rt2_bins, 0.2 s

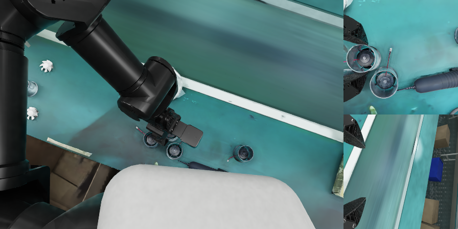R 381 -445 254, 77 31 -55, 38 -92 2, 92. L 244 72 38, -3 -21 -98, -98 17 0, 52. Camera 161 40 880, 16 6 -98, 35 -94 0

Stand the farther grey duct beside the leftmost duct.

0 128 128 128 128 128 128 0 129 127 128 128 127 128 228
